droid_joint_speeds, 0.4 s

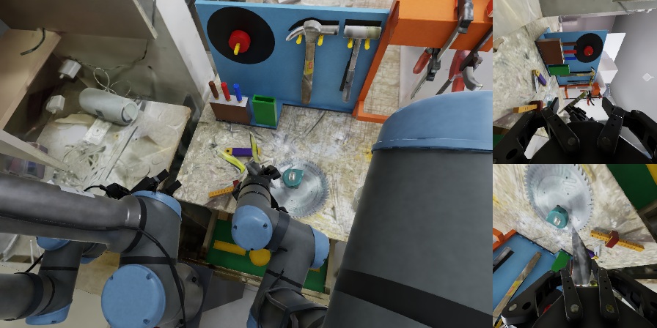R joints -10 -114 -142 6 53 211, 360 123 561, 63 18 -75, -56 78 -28, 44. L joints 14 -117 -149 -94 50 92, 290 343 607, 81 -59 1, -3 -2 100, 88. Camera 97 -13 1296, 35 22 -91, 23 -96 -14

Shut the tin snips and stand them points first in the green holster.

[-0.24, -0.29, 0.32, 0.52, -0.41, 0.03, 0.95, 0.00, 0.00, 0.00, 0.00, 0.00, 0.00, 0.00]
